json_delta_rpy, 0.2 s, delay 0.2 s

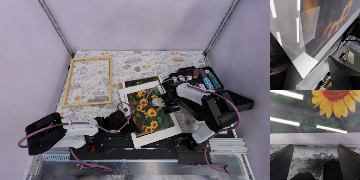R 249 -215 17, -1 7 -100, 96 28 1, 82. L 67 21 32, 9 -74 -66, 17 -65 74, 53. Camera -121 11 854, 51 2 -86, 0 -100 -2

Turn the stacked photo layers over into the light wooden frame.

{"right": {"rotation": {"roll": 0.0, "pitch": -0.2, "yaw": 0.0}, "grip": 0.94}, "left": {"position": {"x": -0.3, "y": -0.1, "z": 0.1}, "grip": 0.59}}
